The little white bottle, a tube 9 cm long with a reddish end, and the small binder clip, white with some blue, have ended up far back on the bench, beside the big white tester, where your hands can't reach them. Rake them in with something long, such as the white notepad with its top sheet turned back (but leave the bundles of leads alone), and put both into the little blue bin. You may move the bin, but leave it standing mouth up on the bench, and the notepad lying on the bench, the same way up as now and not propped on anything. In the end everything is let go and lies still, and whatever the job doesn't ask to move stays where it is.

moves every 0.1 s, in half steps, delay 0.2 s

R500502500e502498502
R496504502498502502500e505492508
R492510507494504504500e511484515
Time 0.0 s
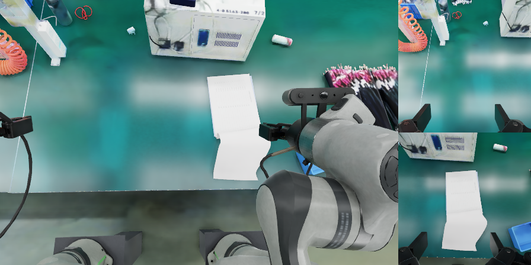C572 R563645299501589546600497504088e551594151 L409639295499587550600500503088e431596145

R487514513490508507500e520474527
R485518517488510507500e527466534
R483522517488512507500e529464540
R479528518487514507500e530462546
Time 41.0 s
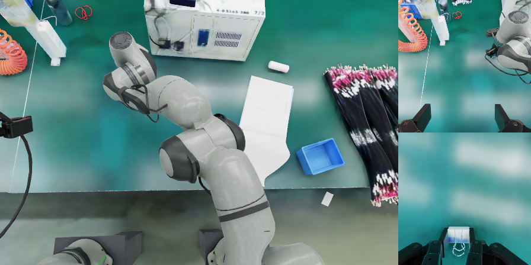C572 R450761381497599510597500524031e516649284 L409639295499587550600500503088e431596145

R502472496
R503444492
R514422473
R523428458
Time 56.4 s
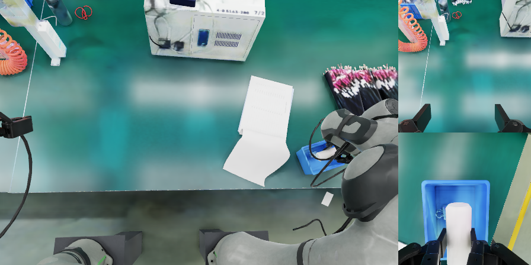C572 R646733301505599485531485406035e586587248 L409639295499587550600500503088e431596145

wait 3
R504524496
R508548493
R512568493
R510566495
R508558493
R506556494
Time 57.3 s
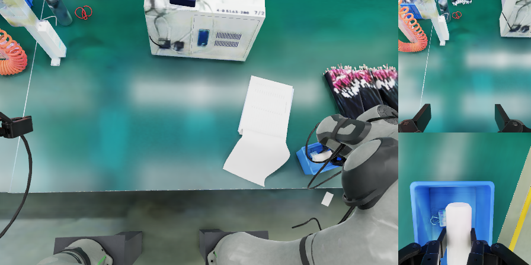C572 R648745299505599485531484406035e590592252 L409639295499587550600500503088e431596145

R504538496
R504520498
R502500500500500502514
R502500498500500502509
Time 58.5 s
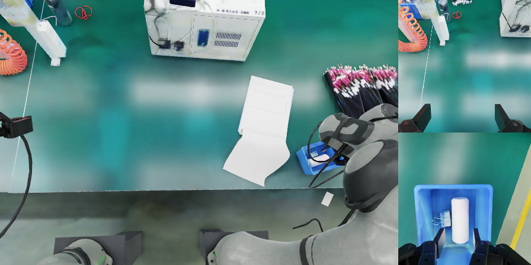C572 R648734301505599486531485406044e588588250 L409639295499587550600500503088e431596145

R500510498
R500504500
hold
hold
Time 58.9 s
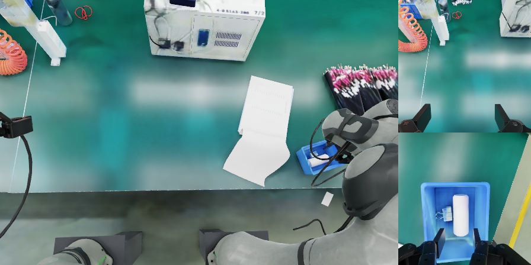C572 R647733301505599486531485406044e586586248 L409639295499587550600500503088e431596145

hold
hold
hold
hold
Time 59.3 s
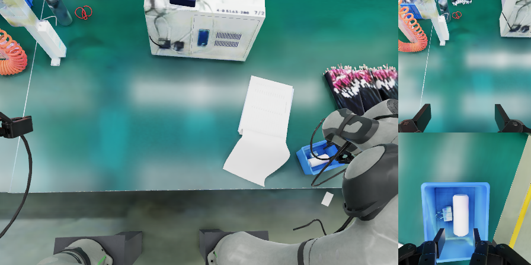C572 R647733301505599486531485406044e586586248 L409639295499587550600500503088e431596145

hold
hold
hold
hold
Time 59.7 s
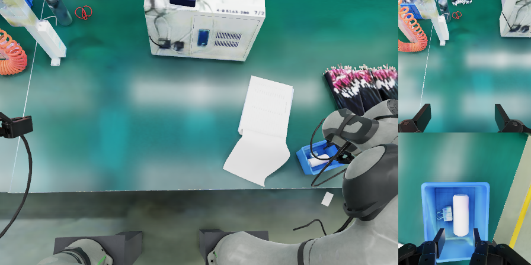C572 R647733301505599486531485406044e586586248 L409639295499587550600500503088e431596145

hold
hold
hold
hold
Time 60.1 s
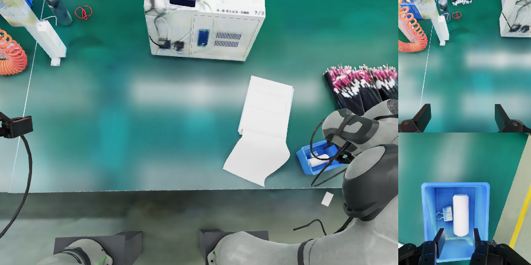C572 R647733301505599486531485406044e586586247 L409639295499587550600500503088e431596145

hold
hold
hold
hold
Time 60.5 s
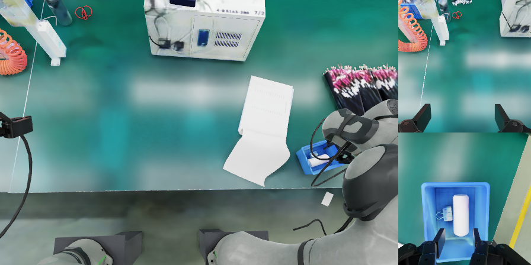C572 R647733301505599486531485406044e586586247 L409639295499587550600500503088e431596145

done
